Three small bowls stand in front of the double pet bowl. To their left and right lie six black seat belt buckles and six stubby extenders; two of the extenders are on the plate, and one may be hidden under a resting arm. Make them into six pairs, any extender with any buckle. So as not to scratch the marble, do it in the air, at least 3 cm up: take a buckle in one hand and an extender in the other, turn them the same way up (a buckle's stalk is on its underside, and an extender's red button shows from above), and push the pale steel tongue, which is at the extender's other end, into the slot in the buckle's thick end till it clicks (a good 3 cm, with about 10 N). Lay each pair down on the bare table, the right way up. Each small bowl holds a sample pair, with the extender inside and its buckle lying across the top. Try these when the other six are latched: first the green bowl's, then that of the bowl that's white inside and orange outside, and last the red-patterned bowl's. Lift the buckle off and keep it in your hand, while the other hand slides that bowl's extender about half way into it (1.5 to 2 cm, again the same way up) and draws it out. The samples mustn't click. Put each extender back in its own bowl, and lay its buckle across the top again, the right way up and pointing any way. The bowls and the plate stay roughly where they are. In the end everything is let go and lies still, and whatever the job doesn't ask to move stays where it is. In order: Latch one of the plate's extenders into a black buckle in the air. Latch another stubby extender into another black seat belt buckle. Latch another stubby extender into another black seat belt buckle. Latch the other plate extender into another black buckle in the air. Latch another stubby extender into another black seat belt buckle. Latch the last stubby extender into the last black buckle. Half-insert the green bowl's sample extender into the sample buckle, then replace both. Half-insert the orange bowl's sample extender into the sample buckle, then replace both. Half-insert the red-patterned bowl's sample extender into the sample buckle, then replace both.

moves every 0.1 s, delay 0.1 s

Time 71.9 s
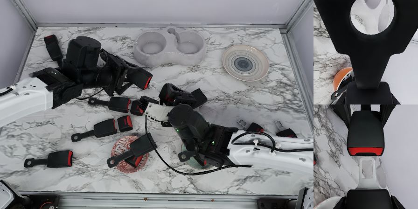C564 R504638331466532588539419544053 L482636346569557545538419545048

hold
R500501500 L502500498498501499490
R500500501 L504500496497501498490
R500500501 L505501496498500499490
R499500501 L505502496498498500490
R499499500 L506502495
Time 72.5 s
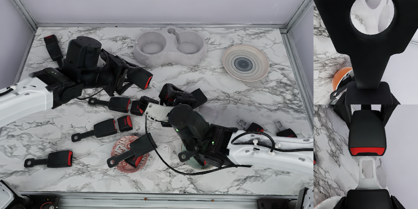C564 R505639332466532588538419544053 L483636346569557545537419546048

L506502496
L504502497
L503501497499500500490
R499498500 L502501498
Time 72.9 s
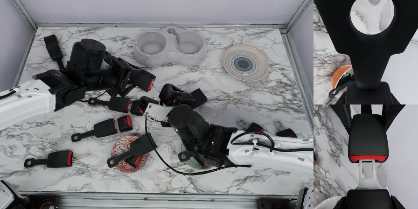C564 R505639332467533588538419544053 L484636344568557545537420547048

hold
hold
R500498500
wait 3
R496501502499499500490 L500501500
R492503505 L500500501
R482496506500497502490 L504505494497503500490
R474492505501495505490 L509510487495507499490
